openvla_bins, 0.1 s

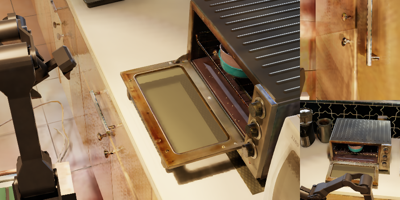R -254 -37 1314, 28 36 89, 85 -53 -5, 86. Camera 902, 0 -75 -67

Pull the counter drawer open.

129 129 131 128 128 128 254
